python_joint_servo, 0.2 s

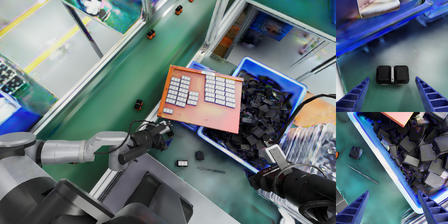R joints -73 -75 63 -126 -83 66 -76, 349 -137 192, 21 31 -93, 84 -55 0, 80. L joints 11 64 -36 -131 -2 36 42, 288 209 32, 64 -30 -71, -43 -90 0, 78. Camera 188 134 756, 25 17 -95, 57 -82 0
right.servo_j([-1.282, -1.307, 1.096, -2.195, -1.444, 1.152, -1.328])
right.gripper.move(0.080)
left.servo_j([0.200, 1.116, -0.624, -2.280, -0.033, 0.621, 0.735])
left.gripper.move(0.078)

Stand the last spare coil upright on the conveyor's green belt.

left.servo_j([0.147, 1.081, -0.653, -2.228, -0.022, 0.621, 0.752])
left.gripper.move(0.075)
